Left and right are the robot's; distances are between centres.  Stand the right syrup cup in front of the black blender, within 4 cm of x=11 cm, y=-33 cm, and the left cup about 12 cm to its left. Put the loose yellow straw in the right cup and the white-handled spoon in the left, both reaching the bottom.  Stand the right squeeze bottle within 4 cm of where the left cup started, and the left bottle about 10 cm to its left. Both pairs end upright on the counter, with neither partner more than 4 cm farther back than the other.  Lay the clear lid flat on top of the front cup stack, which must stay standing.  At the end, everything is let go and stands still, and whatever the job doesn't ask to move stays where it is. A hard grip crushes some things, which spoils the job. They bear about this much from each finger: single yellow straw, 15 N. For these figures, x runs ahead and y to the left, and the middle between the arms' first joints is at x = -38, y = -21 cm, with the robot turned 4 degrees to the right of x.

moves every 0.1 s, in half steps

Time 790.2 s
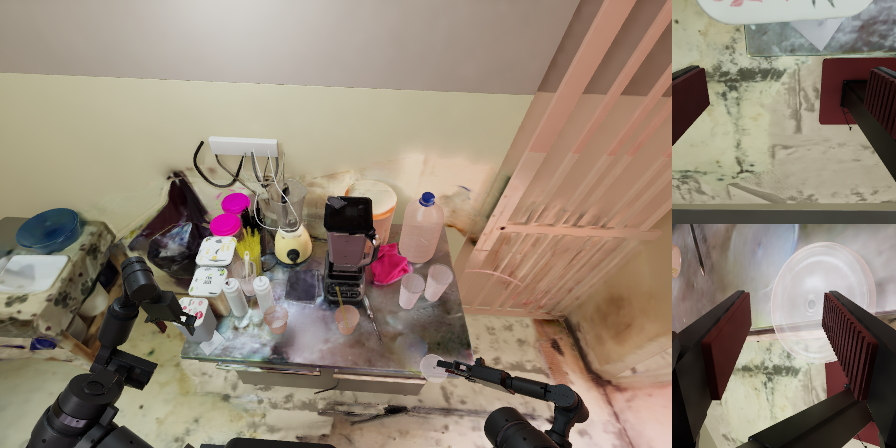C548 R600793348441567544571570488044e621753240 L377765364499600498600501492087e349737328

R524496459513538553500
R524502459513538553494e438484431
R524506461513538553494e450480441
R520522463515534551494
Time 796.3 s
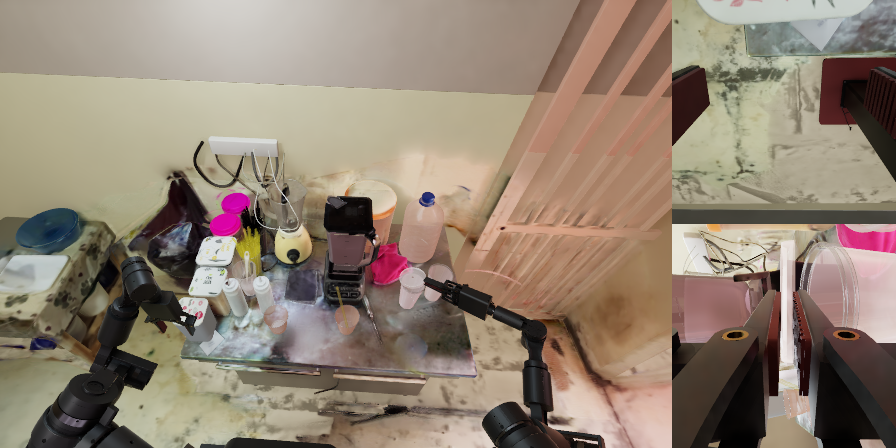C548 R590758413425523562518597486007e641746280 L377765364499600498600501492087e349737328

R502516500
R504512496
R508506494
R510502491
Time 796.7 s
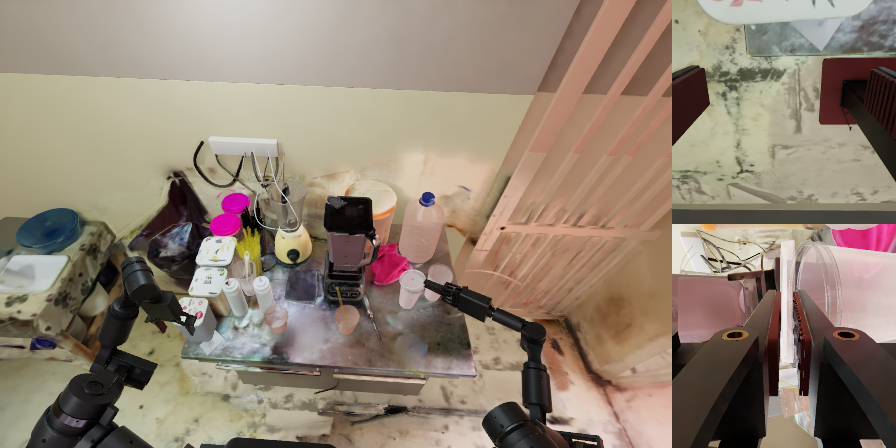C548 R591761412425523562518597486007e641747279 L377765364499600498600501492087e349737328

R508500494
R508500496
R504500498
hold
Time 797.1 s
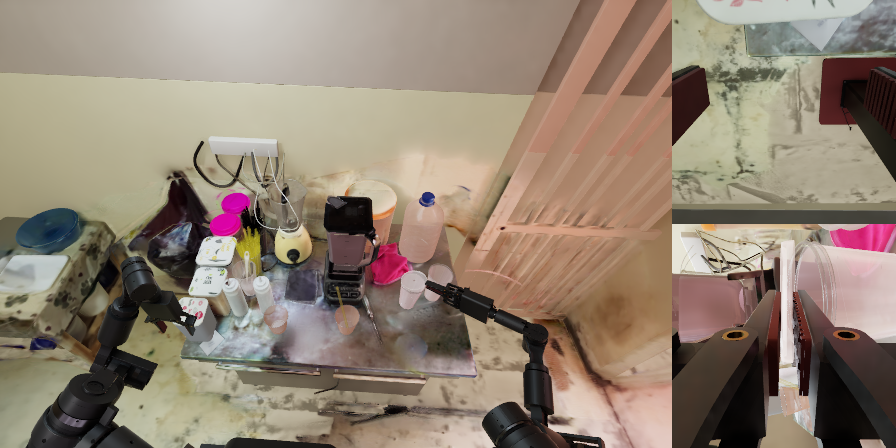C548 R592761411425523562518597486007e641746278 L377765364499600498600501492087e349737328

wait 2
R500498500500500500509
hold
R502496500500500500514
R502494498500500500507
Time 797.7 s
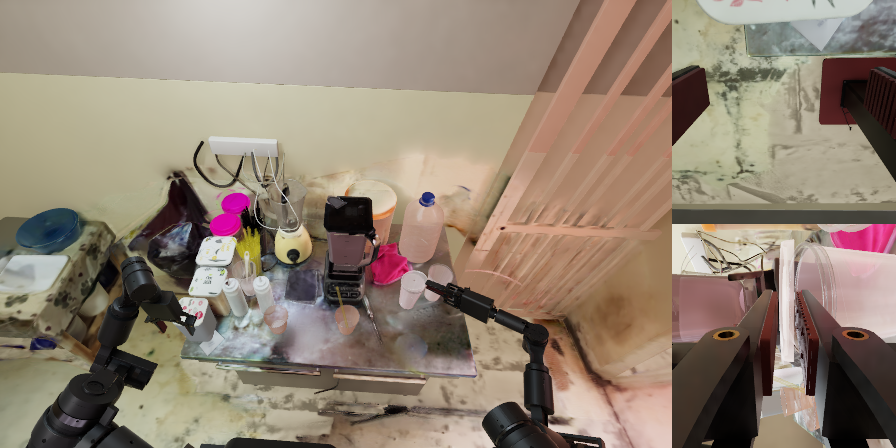C548 R592761411425523562518597486011e641746278 L377765364499600498600501492087e349737328

R506496494500500500505
R511498489
R521498483500500500510
R529496478500500500510
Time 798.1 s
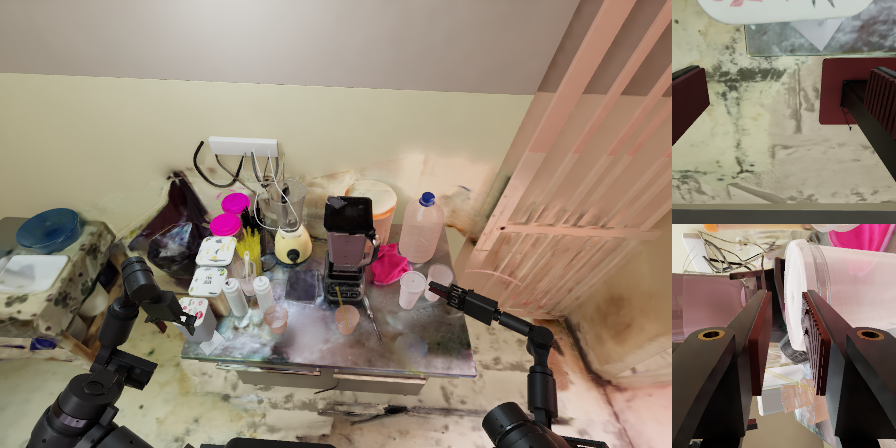C548 R595760408425523562518597486021e642746276 L377765364499600498600501492087e349737328

R546494463500500500540
R561490450500500500540
R556492457500502500540
R542496468500502500531
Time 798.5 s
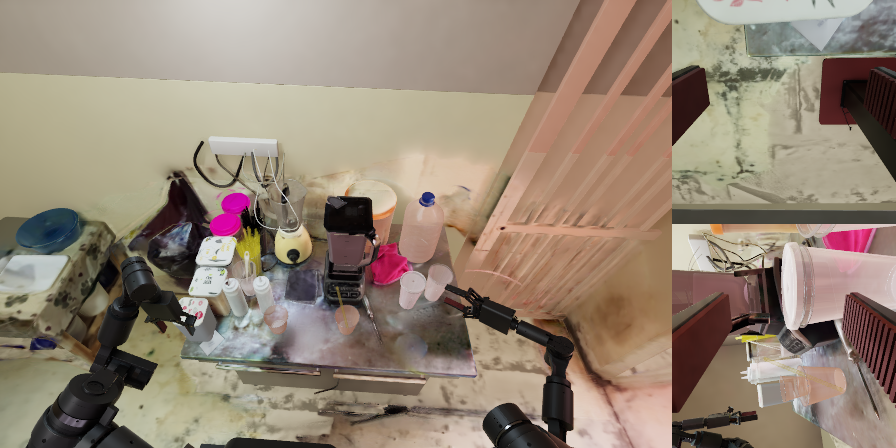C548 R606758400425522562518597486071e646744270 L377765364499600498600501492087e349737328

R521498483500500500518
R506500496500500500509
hold
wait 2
R492494502502496494500
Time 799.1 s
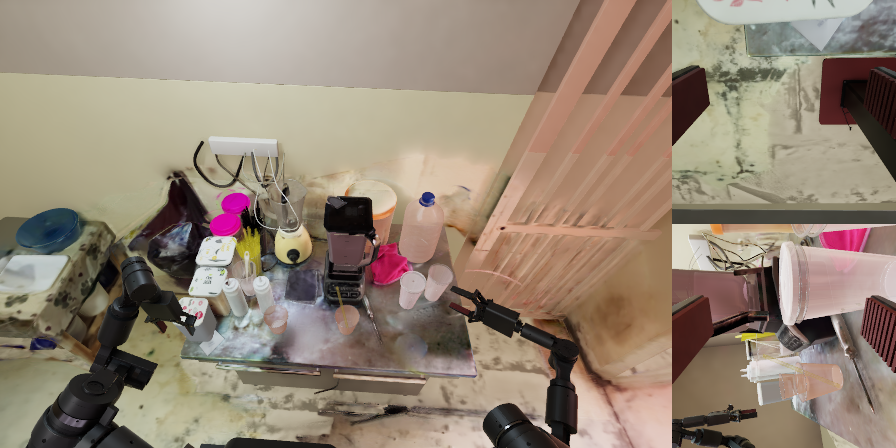C548 R607758399425523562518597486084e647743269 L377765364499600498600501492087e349737328

R486492507505490488500
R473482512510482473496
R461474516516474463500
R453468521520468457491
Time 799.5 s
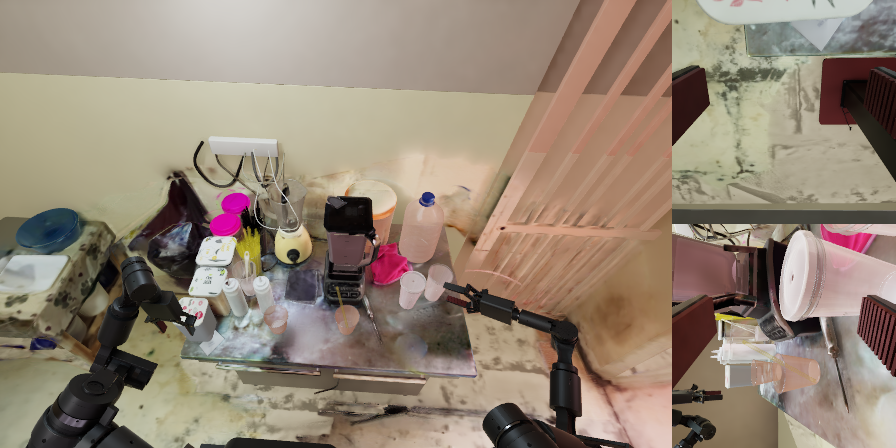C548 R603755401423531555536593497081e651739275 L377765364499600498600501492087e349737328

R451468523519468453494
R451466523519468453493
R451468523519466453500
R450480529521466453492e513438589
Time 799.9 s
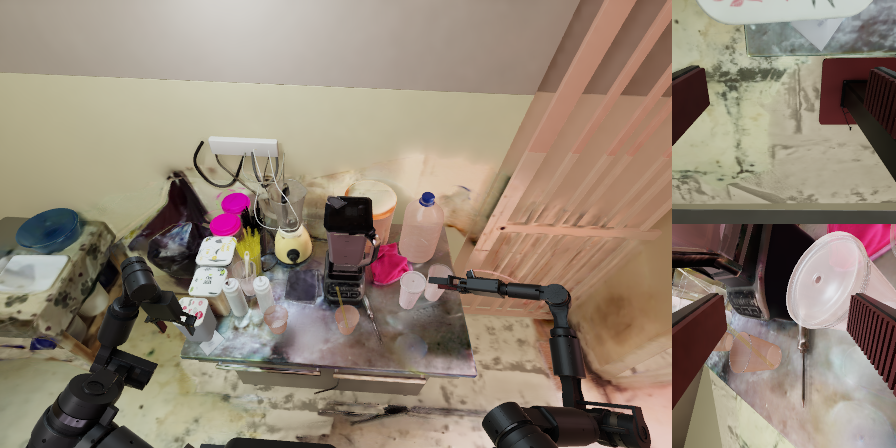C548 R591748406426553541565572525070e658725293 L377765364499600498600501492087e349737328

R450488535521466451495e501436592
R450504543519466453492
R451516551521466453500
R451524555519468453492
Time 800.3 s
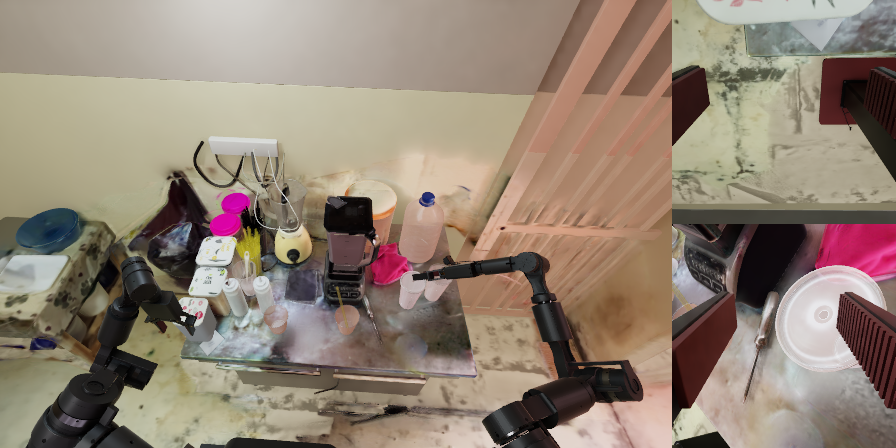C548 R582750413437570533575545549061e657713310 L377765364499600498600501492087e349737328

R451526555519468453500
R451524555521468455493
R451522553520470457500
R458524542514478467495
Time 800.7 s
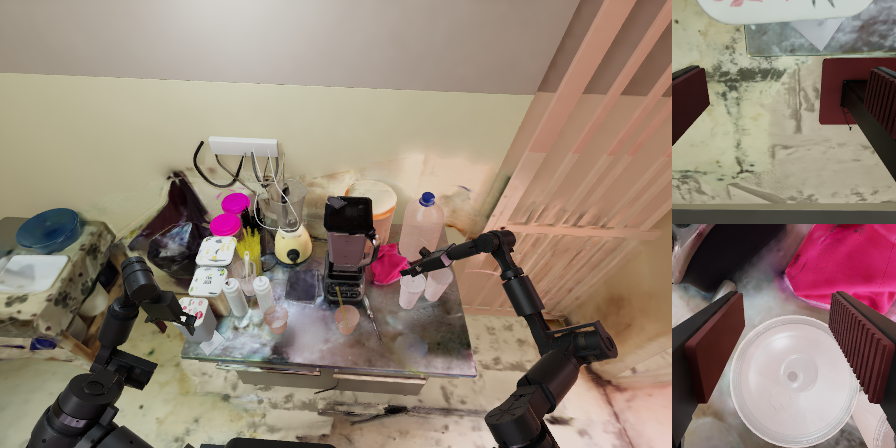C548 R572757426458584533570507571052e646704327 L377765364499600498600501492087e349737328

R466524534511484477500
R481520517505492490500
R490516505
R496508502
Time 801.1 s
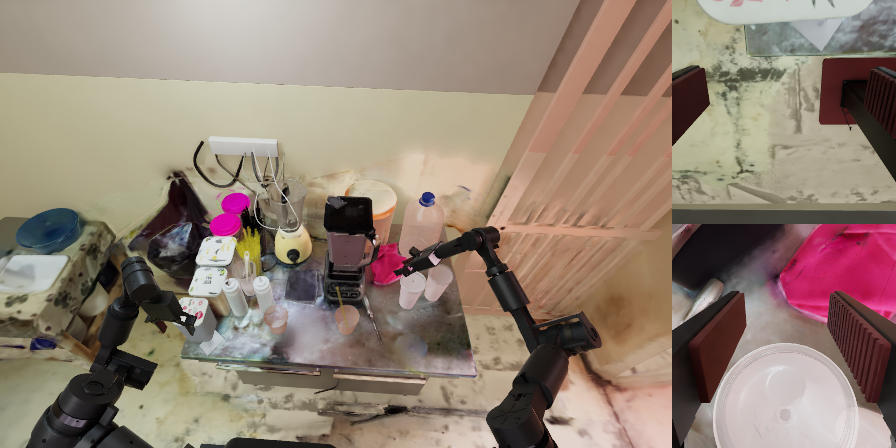C548 R569761429462586534566500575051e641704331 L377765364499600498600501492087e349737328

hold
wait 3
R500502498
R500506498
R500514498
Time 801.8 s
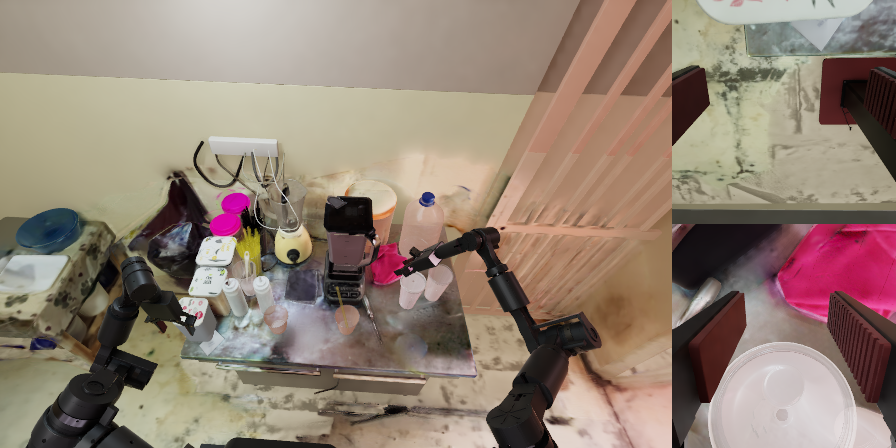C548 R569762429462586534566500575051e641705331 L377765364499600498600501492087e349737328

R502520496
R504520492
R505516490
R509508489
